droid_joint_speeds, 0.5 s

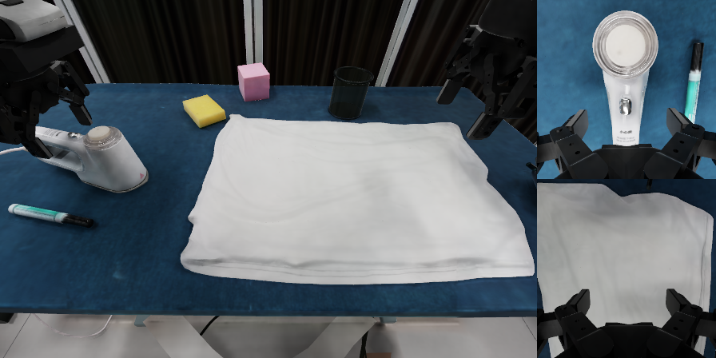R joints -2 -10 -3 -156 -1 145 41, 396 -289 147, 0 0 -100, -100 1 0, 85. L joints 3 1 8 -155 0 156 64, 401 325 87, 0 0 -100, -99 15 0, 85. Camera 80 -20 335, 69 1 -72, 3 -100 1

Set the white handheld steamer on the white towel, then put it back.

[0.00, 0.00, 0.00, 0.00, 0.00, 0.00, 0.00, 0.00, 0.01, -0.40, -0.01, 0.06, 0.08, -0.46, -0.06, 0.00]
